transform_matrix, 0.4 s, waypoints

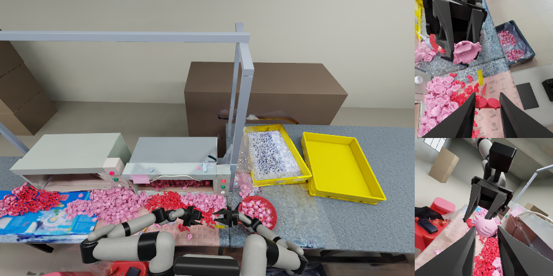R 302 -23 216, -16 97 17, 82 3 56, 27. L 286 47 196, -2 -78 -63, -96 18 -19, 31. Camera -105 -12 1255, 69 4 -72, 4 -100 -1
right matrix: -0.543 0.825 -0.159 0.302 -0.233 0.035 0.972 -0.023 0.807 0.565 0.173 0.216; gripper: 0.027
left matrix: -0.263 -0.965 -0.022 0.286 -0.600 0.181 -0.779 0.047 0.755 -0.192 -0.627 0.196; gripper: 0.031

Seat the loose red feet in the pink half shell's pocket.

right matrix: -0.543 0.825 -0.158 0.302 -0.231 0.034 0.972 -0.023 0.807 0.564 0.172 0.215; gripper: 0.023
left matrix: -0.037 -0.985 0.171 0.287 -0.260 -0.155 -0.953 0.031 0.965 -0.080 -0.250 0.254; gripper: 0.026
